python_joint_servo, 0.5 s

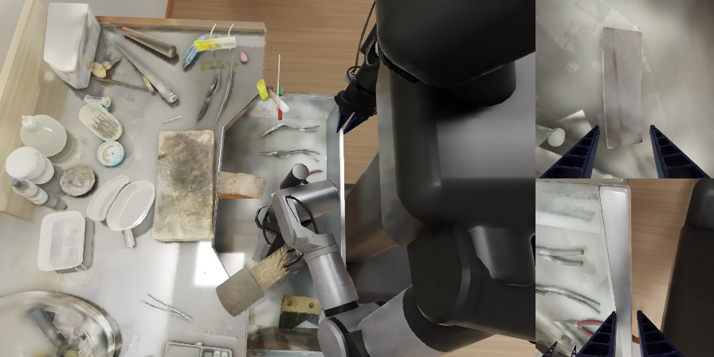R joints 52 -23 -3 -116 -68 48 -41, 48 -243 -188, 34 34 -88, -94 2 -35, 21. L joints -23 21 -62 -104 7 88 -52, 240 58 -207, 25 8 -97, 92 -33 21, 49. Camera 238 252 780, 2 -33 -94, -100 -5 0
right.servo_j([0.909, -0.403, -0.058, -2.033, -1.185, 0.838, -0.708])
right.gripper.move(0.021)
left.servo_j([-0.401, 0.369, -1.077, -1.809, 0.126, 1.540, -0.901])
left.gripper.move(0.049)

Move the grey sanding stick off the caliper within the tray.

right.servo_j([0.915, -0.407, -0.056, -2.028, -1.183, 0.842, -0.710])
right.gripper.move(0.018)
left.servo_j([-0.411, 0.377, -1.080, -1.867, 0.138, 1.596, -0.912])
left.gripper.move(0.052)
